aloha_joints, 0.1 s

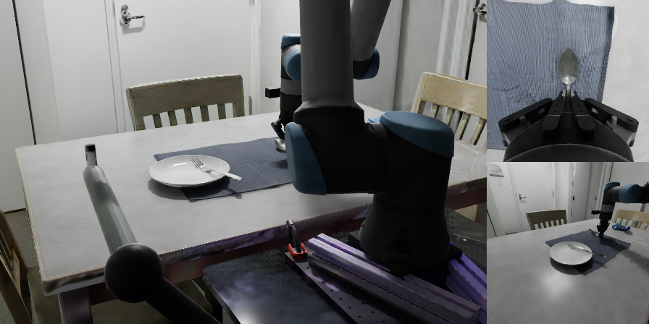R joints -205 -61 111 -140 -90 -26, 560 -112 25, -1 1 -100, 1 -100 -1, 6. Camera -596 600 504, 84 -41 -36, -44 -90 0
[-3.577, -1.063, 1.939, -2.438, -1.567, -0.450, 0.08]

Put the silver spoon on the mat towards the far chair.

[-3.577, -1.063, 1.939, -2.438, -1.567, -0.451, 0.24]
